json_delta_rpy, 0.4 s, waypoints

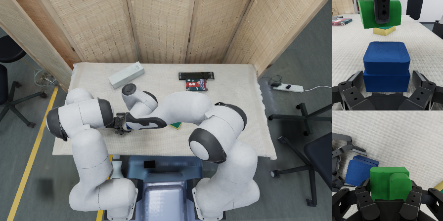R 428 159 105, -1 -2 -100, 35 -94 1, 59. L 406 232 13, 1 -94 -34, -100 -1 1, 85. Camera 36 4 1104, 40 -1 -92, 0 -100 1

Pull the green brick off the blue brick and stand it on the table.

{"right": {"position": {"x": -6.8, "y": -61.5, "z": -5.8}, "rotation": {"roll": 0.9, "pitch": -0.8, "yaw": 16.4}, "grip": 0.23}, "left": {"position": {"x": 8.5, "y": 42.1, "z": 13.9}, "rotation": {"roll": -0.2, "pitch": -0.9, "yaw": 1.6}, "grip": 0.99}}
